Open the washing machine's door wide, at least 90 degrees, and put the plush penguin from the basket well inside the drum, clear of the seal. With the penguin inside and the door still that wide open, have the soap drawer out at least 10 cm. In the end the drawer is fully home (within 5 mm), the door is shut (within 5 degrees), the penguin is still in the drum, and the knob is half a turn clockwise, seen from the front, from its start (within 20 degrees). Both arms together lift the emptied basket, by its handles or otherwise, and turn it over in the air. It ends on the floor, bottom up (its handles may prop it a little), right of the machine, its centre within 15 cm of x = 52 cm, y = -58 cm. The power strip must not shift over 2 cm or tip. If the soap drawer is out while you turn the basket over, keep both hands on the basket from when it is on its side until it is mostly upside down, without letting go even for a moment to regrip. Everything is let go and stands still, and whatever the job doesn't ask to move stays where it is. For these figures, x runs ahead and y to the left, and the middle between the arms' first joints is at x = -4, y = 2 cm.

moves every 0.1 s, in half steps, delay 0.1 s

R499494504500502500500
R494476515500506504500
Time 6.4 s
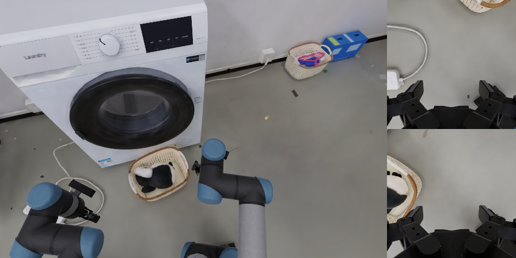C559 R514728322500600500590500456085 L394727286501600498591498458085

R489452534501514509500
R483426551501522513500
R477406566500530517500
R474386576501534522500
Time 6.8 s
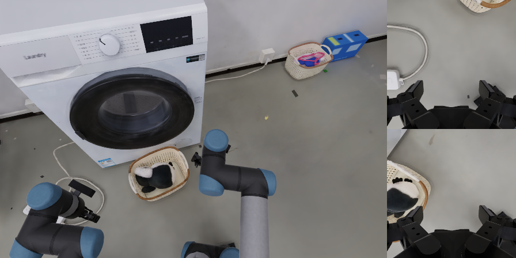C559 R512718329494600502585506448085 L394727286501600498591498458085

R472374586499540525500
R470364591498542527500
R470362593495546530500
R470360591493546530500
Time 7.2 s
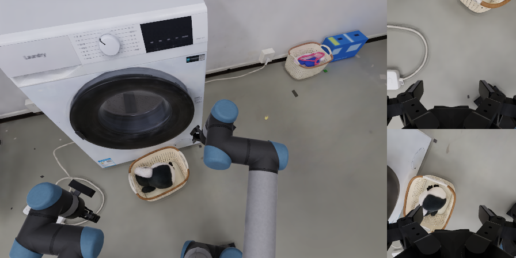C559 R507695345480598505568518429085 L394727286501600498591498458085

R472362588491546531500
R473368584491544531500
R475378578491542531500
R479392569489540530500
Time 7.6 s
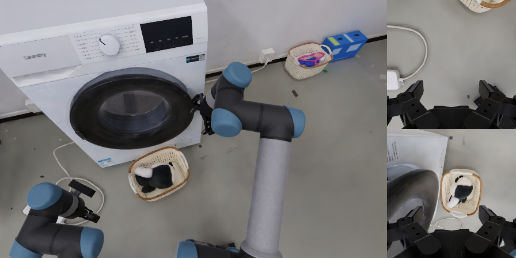C559 R501669360463593509542525413085 L394727286501600498591498458085

R480404559488534527500
R484420549489530524500
R488436538490524520500
R491456529493520514500
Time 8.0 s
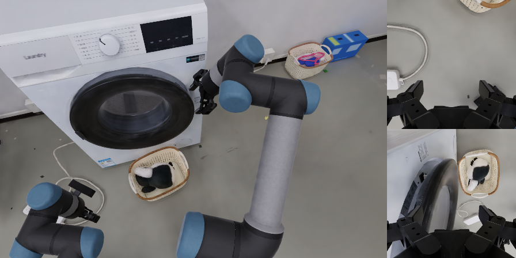C559 R498652370451586513518525405085 L394727286501600498591498458085

R496474518494512511500
R499492508496506505500
hold
R501504503
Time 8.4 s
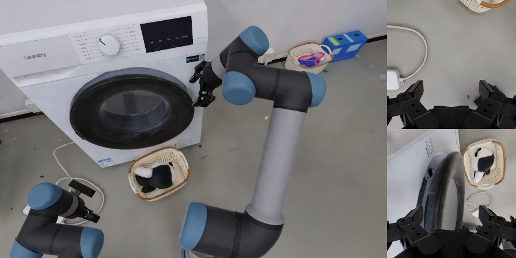C559 R497647373447584514510523403085 L394727286501600498591498458085

R501504503
hold
hold
hold
R487504500 L499502502503500499460
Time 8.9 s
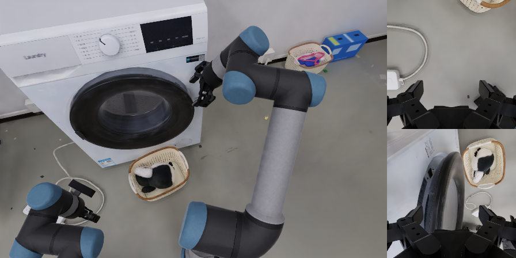C559 R497647373447584514510522403085 L394727286501600498591498458085

R476504502 L498502506506502496460
R465506502 L495502507508502495460
R465504502 L495502507508502495460
R466504500 L496504505507502494473
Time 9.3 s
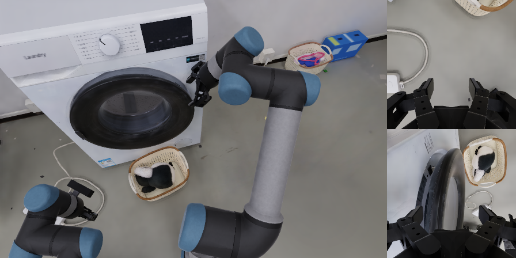C559 R493648374447584514510522403085 L393727287503600502590498457049

R464502499 L496504505507502494486
R468502499 L496504505507502494500
R469508497 L495506509512504492500
R470512493 L491508514518506487500
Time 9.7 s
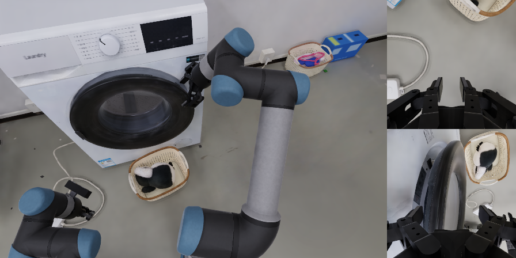C559 R488649375447583513509522403085 L393728288507600507590497456028

R475512493 L491506512517504489500
R479510492 L490506515519504488500
R479510492 L489506517521506484500
R484508486 L486510520526508482500
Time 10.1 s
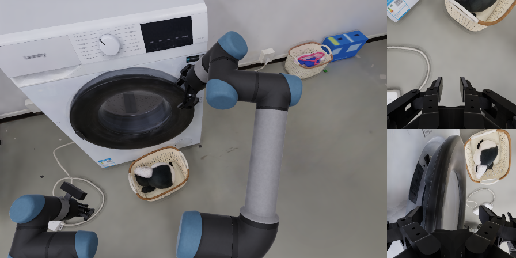C559 R484652374447583513509522403085 L391729291515597518588495452028

R494502481 L488508521526508482500
R504496472 L489510519523506483500
R504496465 L489508517521506482500
R504496467 L491508512516504487500
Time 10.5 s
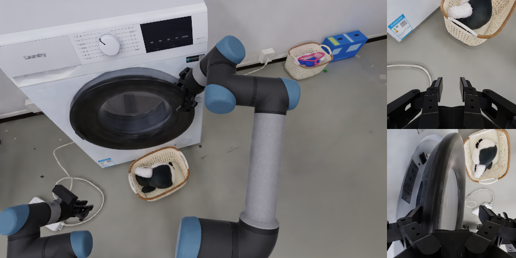C559 R483653371447584513510522403085 L389730295527591532585494447028

R503498469 L495506509512504492500
R504498467 L495506507506502496500
R503498463 L496506505506502496500
R504496461 L496506505506502496500
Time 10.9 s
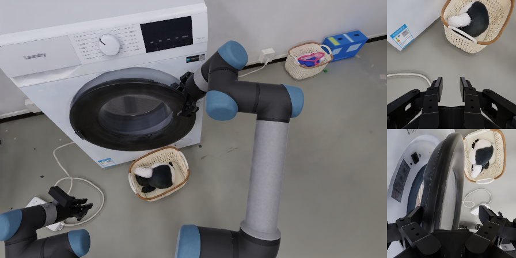C559 R484653366447584514510522403085 L388730297532587538583493445028

R503498463 L496506505507502494500
R504498461 L496506505507502494500
R503498463 L496504505507500494500
R502498471 L497504503506500496500
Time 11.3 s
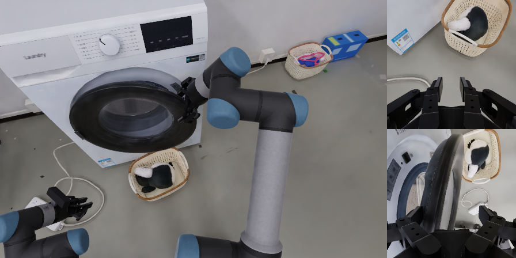C559 R485653360447584514510522403085 L388731298535584541582493444028

R500498470 L497504503506502496500
R499498468 L497506503506502496500
R499498461 L496506505506502496500
R499498461 L496506505506502496500
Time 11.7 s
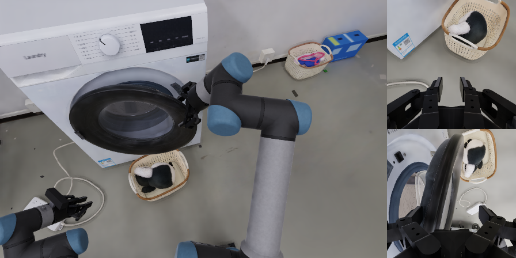C559 R485652355447584514510522403085 L387731299538581544582493442028

R499498461 L496506505506502496500
R501498462 L497504503506502496500
R501498464 L496504505506500496500
R501498464 L496504505505502493500
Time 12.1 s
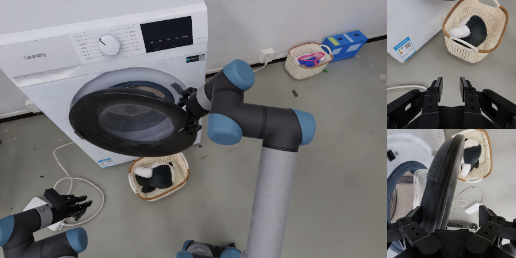C559 R486652349447584514510522403085 L387731300540579547581494441028

R498498465 L496506505505502493500
R497498463 L497506503507502494500
R497498463 L496504505508502496500
R495498462 L496504505506502496500
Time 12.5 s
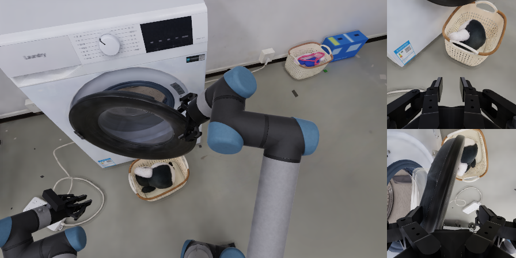C559 R486652343447584514510522403085 L386732301544575549580493440028

R496500464 L496504505506502496500
R495500462 L496504505506500496500
R497500463 L496504505507502494500
R496498464 L496504505506502496500
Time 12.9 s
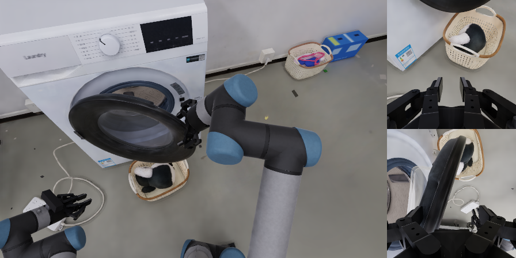C559 R485652337447584514510522403085 L386732302546572552579494439028

R495498466 L497504503507502494500
R494500464 L496504505506500496500
R492500463 L496504505507502494500
R492500463 L496504505506502496500
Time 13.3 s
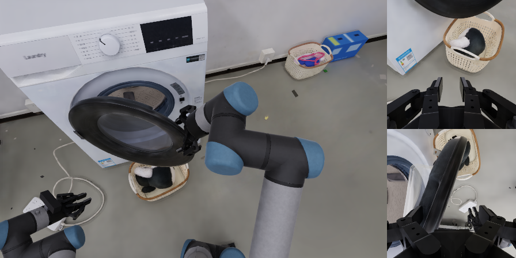C559 R484652331447584514510522403085 L385732303549568554578494438028

R492500465 L497504503506502496500
R492500463 L497506503506502496500
R492500463 L496506505507502494500
R492500463 L496506505507502494500
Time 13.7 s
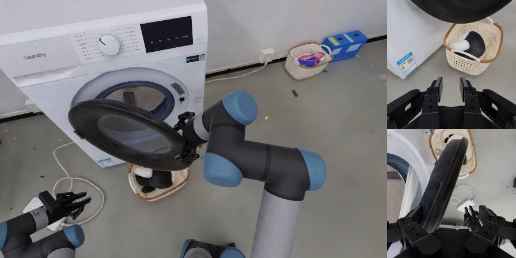C559 R483652326447584514510522403085 L384732304551565556577494436028

R492500465 L496504505506500496500
R489500466 L497504503506502496500
R489500466 L497504503506502496500
R488500464 L497506503507502494500
